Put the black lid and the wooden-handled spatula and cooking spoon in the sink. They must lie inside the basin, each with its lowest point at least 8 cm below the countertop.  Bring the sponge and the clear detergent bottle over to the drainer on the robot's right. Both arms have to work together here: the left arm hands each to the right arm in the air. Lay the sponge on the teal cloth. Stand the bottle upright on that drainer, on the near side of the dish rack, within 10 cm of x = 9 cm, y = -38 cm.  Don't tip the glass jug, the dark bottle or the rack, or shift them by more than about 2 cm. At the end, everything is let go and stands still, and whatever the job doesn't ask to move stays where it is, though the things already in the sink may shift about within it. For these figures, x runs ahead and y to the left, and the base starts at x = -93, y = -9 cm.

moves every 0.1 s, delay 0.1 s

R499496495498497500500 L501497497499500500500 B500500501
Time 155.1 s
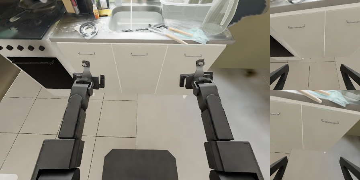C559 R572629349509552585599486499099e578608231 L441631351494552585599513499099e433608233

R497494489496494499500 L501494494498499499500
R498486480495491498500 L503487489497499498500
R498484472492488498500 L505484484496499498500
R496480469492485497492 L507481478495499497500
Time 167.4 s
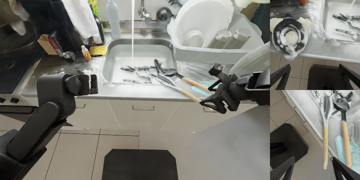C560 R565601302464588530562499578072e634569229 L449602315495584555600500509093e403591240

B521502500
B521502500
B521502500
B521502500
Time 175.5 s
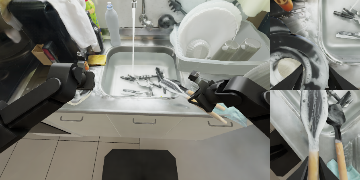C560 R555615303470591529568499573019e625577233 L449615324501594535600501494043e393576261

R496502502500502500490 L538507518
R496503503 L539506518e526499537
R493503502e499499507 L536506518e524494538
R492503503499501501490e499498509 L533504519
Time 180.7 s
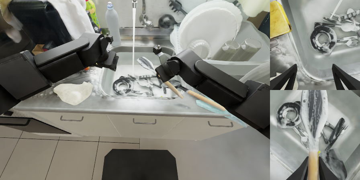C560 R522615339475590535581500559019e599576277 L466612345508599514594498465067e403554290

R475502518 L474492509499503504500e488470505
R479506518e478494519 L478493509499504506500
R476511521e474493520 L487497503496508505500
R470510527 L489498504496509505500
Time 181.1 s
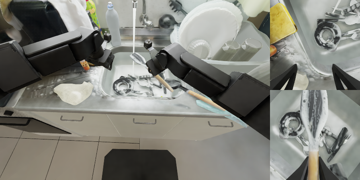C560 R516616346475590535581500559019e592575283 L461612346504599511590501457067e401548292

R476506516 L490495506498505503500e500479508
R483519511 L492495506498505504500e502476510
R486531511 L489494506498509506500
R484540512497501499490 L489496506496509505500
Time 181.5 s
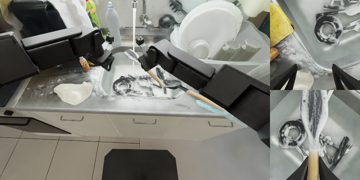C560 R508622354474590536581500559019e583574289 L460611346499600505583503444067e403542295

R485541506 L490497505496509505500
R492543501 L493497506496509506500e509477512
R499547497498501498490 L498495507497510505500e512475515
R499535494497501498490 L497494509499507505500
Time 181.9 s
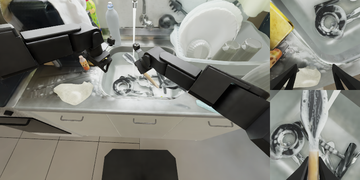C560 R506632358473589537581500559019e577576290 L457612346493600498575504434067e404538297

R497538489496500498490 L497496506498506503500
R494536492 L497496505497508503500
R495539492 L497496505497508504500e512479511
R497536490497500498490 L499495506498506503500e513477512
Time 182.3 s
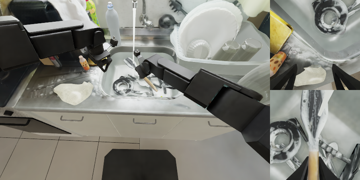C560 R506643358473589536581501559019e574578289 L457612346489599493567502426067e408533301

R498530491498500498490 L495493508499508506500
R496524492 L496496505498507504500
R495522491 L498496506499506503500
R494520491 L497496506499505503500e512482508
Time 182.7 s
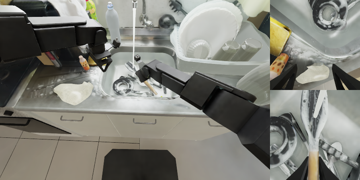C560 R506649358474589536581500558019e571579289 L457612347485599492560502420067e412529304

R495519491 L497495506499504503500e513479509
R495516491 L496492508501504504500
R495516491 L497495506498507504500
R494516491 L498496505496512505500
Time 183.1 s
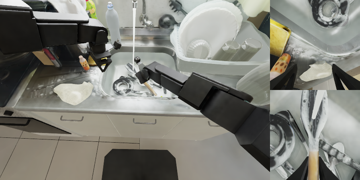C560 R507652358474589536581500558019e570579289 L456612347481598489553501415067e416525306

R494515490 L499495507498509504500e519484510
R493513490 L498494508499506504500e518482509
R494511490 L493492508499507505500
R493509490498499499521 L496495507500504503500
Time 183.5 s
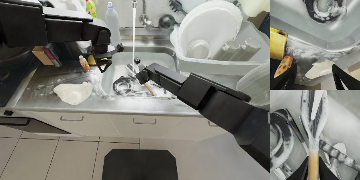C560 R507653358474590536581500558019e569579289 L457612348475596487542499409067e421522308

R493509490498499499521 L497496504
R493508491498499499518 L497496504
R493508491 L498496504
R495507492e495507494 L498496504
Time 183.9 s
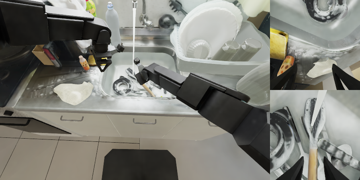C560 R505654357474590536581500559037e568580288 L456612348474596487542499409067e422521309

R500506495e498505495 L499496503
R500503498 L500496503
L500498501
R500497502
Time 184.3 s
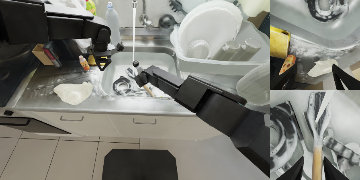C560 R505656355475590534581500559037e567581287 L456611349474596488541500409067e422521309

R499497501
R499497501
R499497502
R499498501
R499498500
R498498500
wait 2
R500490500 L500500501
R500480500 L500500502500502501500
R501467500 L501501503500503502500
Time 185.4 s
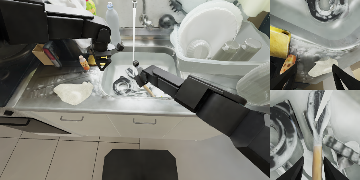C560 R503654354475591533581501559037e569581287 L456611349473596488540500408067e423521309

R509462500 L501501504499503502500
R514464501 L501500504499503502500
R516465498 L499500504500502502500
R517463495 L499501504500503502500
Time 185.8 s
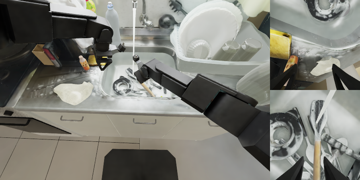C560 R507642353476591533581500559037e576580286 L456611350470595489536500407067e426521310

R520462494 L500501504499503502500
R523464492 L501501505500503502500
R522465490 L501501505500504502500
R522465489e529497488 L500502505499504502500
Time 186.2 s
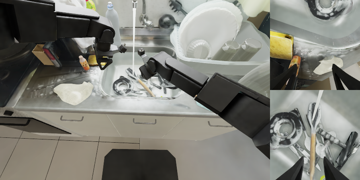C560 R514628350476591534581500559037e586579284 L457612351466594490530500404067e429521311

R524469487502498501500e530497486 L501502507499504503500
R525472484502498502500 L501502507499504503500
R530479478500498500500 L501503506499505503500
R531486476500497500500 L499504506499505503500
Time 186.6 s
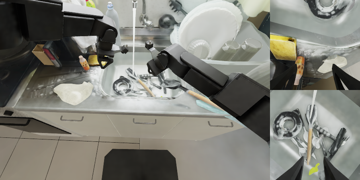C560 R522617345474590534580500560037e596577279 L458612354462592492522501402067e433522312

R530489474500495500500 L500505507499504503500
R532495471499495500500 L501506507499504503500
R534497474500495500500 L501507509499505502510
R536498476500495500500e538483478 L500509510499505502510
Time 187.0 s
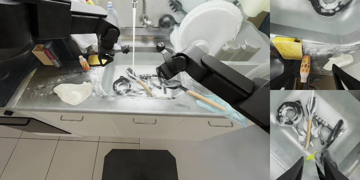C560 R533614335471590532575500566037e609573272 L458611358458590495513501401071e439522313

R537499477500495499500e537480478 L499511510499504503506
R540500479500495498508 L499512511498503502509
R538502478499495499508 L500513512498502501509
R539502480499495499506 L498512514500501501506e519519501
